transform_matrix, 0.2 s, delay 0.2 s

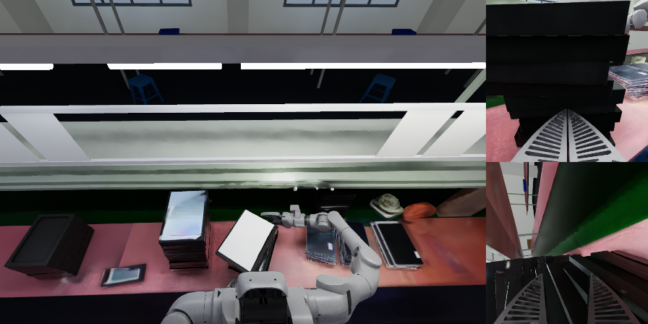R 498 -97 226, 25 90 -37, -17 -33 -93, 68. L 195 48 175, 84 -45 -30, -47 -88 0, 0. Camera -83 55 1399, 66 -2 -75, -2 -100 1
right matrix: 0.954 -0.170 0.249 0.498 -0.293 -0.334 0.896 -0.097 -0.070 -0.927 -0.368 0.226; gripper: 0.068
left matrix: 0.260 -0.470 0.844 0.195 -0.141 -0.883 -0.448 0.048 0.955 -0.002 -0.295 0.175; gripper: 0.000

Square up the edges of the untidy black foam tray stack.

right matrix: 0.952 -0.168 0.254 0.502 -0.298 -0.338 0.893 -0.099 -0.064 -0.926 -0.372 0.226
left matrix: 0.225 -0.462 0.858 0.194 -0.122 -0.887 -0.446 0.021 0.967 -0.004 -0.256 0.205
